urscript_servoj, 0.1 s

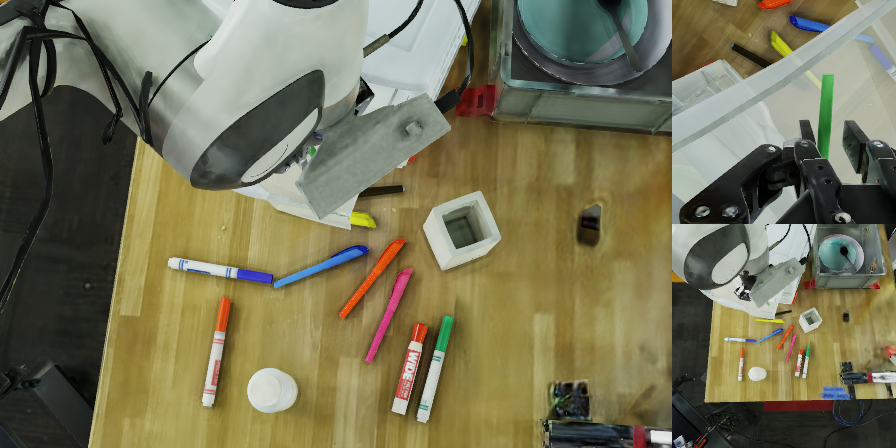R joints -6 27 7 -96 -2 122 -80, 675 2 238, 0 0 -100, -99 16 0, 23. Camera 513 -197 955, 17 17 -97, 71 -70 0
servoj([-0.0978, 0.4709, 0.1153, -1.6676, -0.0365, 2.1329, -1.4024])
rq_move(183)

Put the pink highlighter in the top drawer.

servoj([-0.0986, 0.4613, 0.1157, -1.6620, -0.0340, 2.1179, -1.4056])
